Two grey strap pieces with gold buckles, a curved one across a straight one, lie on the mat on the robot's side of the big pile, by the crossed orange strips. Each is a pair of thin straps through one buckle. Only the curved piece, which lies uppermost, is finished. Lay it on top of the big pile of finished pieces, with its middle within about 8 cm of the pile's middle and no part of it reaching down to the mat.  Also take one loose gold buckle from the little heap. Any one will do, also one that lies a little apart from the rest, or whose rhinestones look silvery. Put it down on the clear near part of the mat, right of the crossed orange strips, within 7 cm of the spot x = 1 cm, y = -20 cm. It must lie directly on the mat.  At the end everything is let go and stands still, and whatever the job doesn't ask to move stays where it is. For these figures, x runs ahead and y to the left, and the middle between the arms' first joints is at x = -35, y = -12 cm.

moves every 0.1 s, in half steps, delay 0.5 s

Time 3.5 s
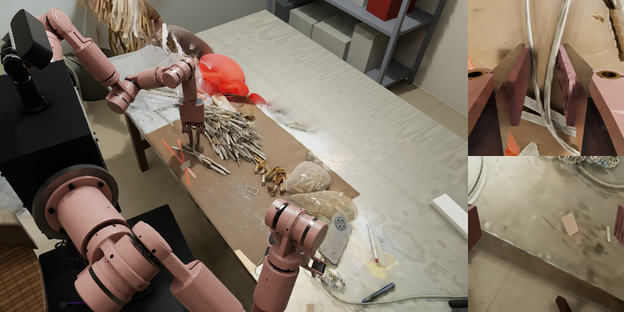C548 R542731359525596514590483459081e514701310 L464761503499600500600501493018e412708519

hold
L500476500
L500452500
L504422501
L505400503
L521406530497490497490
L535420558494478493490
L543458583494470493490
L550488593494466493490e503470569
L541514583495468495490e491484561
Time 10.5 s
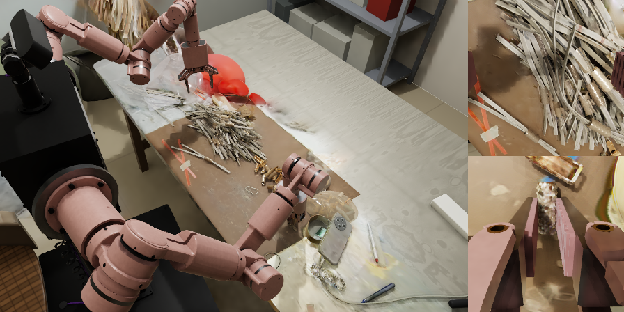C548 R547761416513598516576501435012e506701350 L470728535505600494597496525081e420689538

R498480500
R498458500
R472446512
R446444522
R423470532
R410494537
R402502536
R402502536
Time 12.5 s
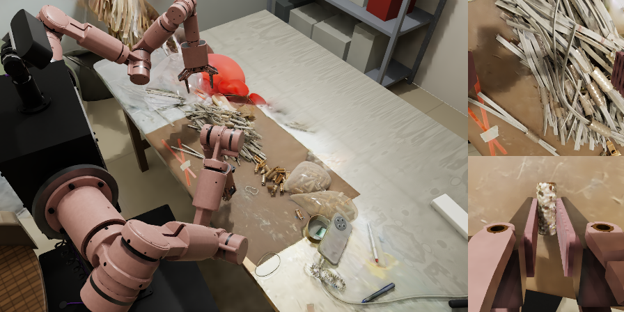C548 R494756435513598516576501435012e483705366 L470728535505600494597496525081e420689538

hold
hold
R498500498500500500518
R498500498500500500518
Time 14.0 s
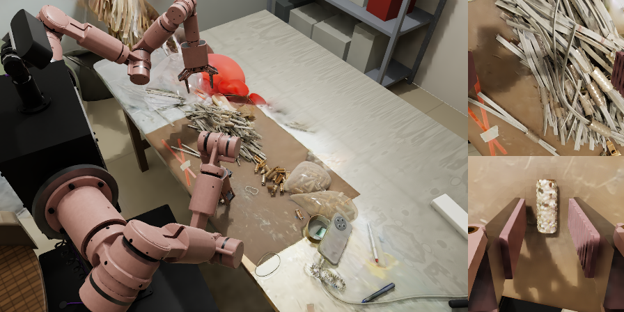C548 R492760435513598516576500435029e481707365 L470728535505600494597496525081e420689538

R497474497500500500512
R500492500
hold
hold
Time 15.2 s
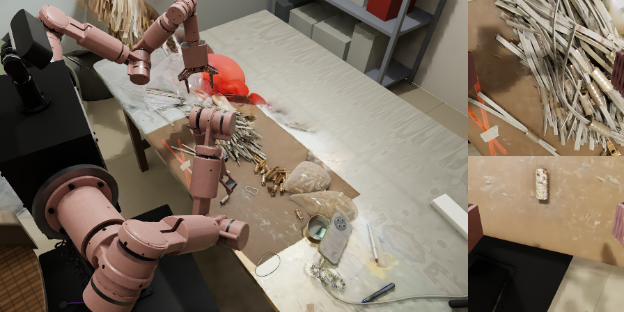C548 R490738431514598515576499435080e484699372 L470728535505600494597496525081e420689538

hold
hold
hold
hold
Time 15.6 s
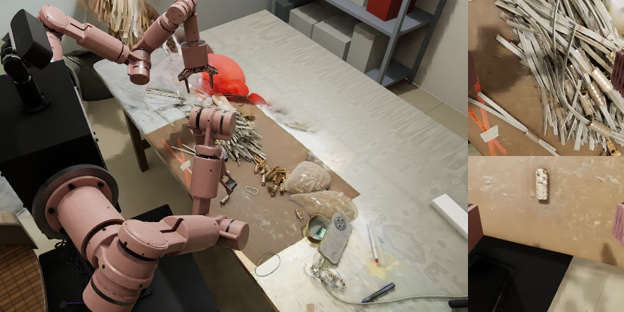C548 R490738431513598515576499435080e484699372 L470728535505600494597496525081e420689538

done
